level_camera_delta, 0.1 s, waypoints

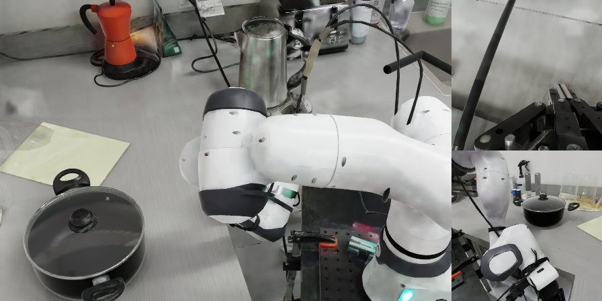R 59 1077 1083, 9 72 69, -92 33 -22, 0. Camera 991, 0 67 74, 100 0 0

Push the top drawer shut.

R501499494501498499500
